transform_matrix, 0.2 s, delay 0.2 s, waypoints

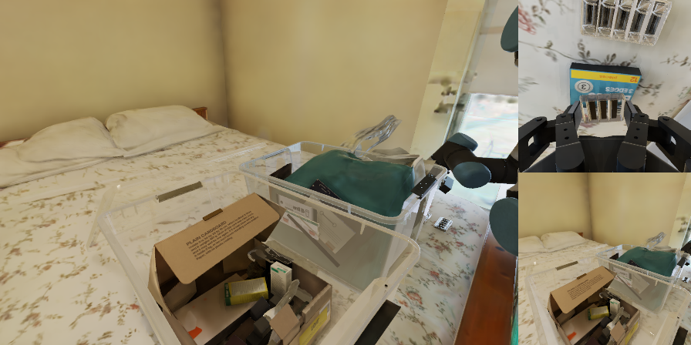R 453 -222 49, 45 8 -89, -14 99 2, 48. Camera 187 765 561, 68 -60 -42, -67 -74 -1
matrix: -0.884 -0.144 0.445 0.453 -0.121 0.989 0.079 -0.222 -0.452 0.016 -0.892 0.049; gripper: 0.048

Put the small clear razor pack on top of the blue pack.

matrix: -0.885 -0.143 0.443 0.453 -0.121 0.990 0.078 -0.222 -0.450 0.015 -0.893 0.044; gripper: 0.008
